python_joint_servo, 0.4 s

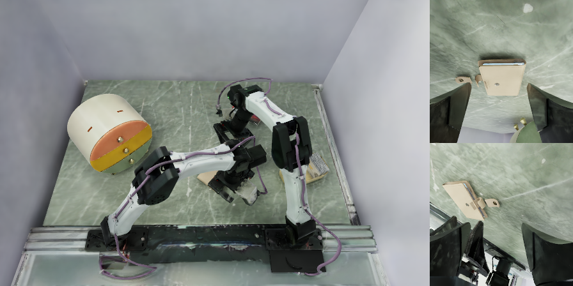R joints 23 129 109 -75 -23 -10, 326 -98 71, -22 33 -92, 47 -78 -40, 79. L joints -66 127 105 -68 -1 65, 205 -60 49, 1 -1 -100, -76 66 -1, 87. Camera -180 10 948, 52 -4 -85, -1 -100 4
right.servo_j([0.399, 2.249, 1.904, -1.314, -0.403, -0.171])
right.gripper.move(0.079)
left.servo_j([-1.158, 2.223, 1.838, -1.180, -0.017, 1.141])
left.gripper.move(0.087)

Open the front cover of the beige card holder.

right.gripper.move(0.080)
left.servo_j([-1.156, 2.277, 1.800, -1.137, -0.017, 1.134])
left.gripper.move(0.088)
